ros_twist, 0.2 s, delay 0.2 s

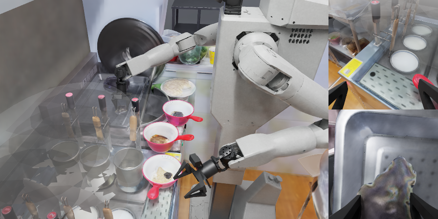R 622 -139 123, -2 33 -94, 100 7 1, 58. L 237 428 192, 80 47 -38, 50 -86 0, 89. Camera 217 1082 982, 11 -82 -56, -99 -13 0

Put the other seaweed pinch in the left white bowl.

right_twist: {linear: {x: -0.137, y: 0.039, z: 0.028}, angular: {x: 0.04, y: -0.01, z: -0.35}}
right_gripper: {position: 0.057}
left_twist: {linear: {x: 0.000, y: 0.000, z: 0.000}, angular: {x: 0.00, y: 0.00, z: 0.00}}
left_gripper: {position: 0.089}
